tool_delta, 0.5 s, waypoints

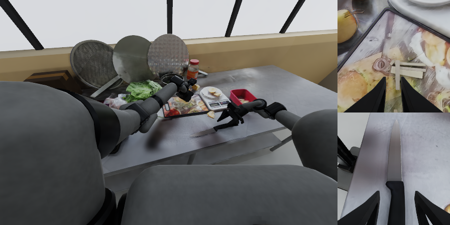R 296 476 372, -74 63 -24, -31 -1 95, 45. L 138 472 591, 46 77 44, 69 0 -72, 19. Base. Camera 523, 0 72 69, 100 0 0

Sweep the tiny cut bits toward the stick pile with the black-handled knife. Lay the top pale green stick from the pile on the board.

R492498504500500501501 L495500505500500500501 B500500500
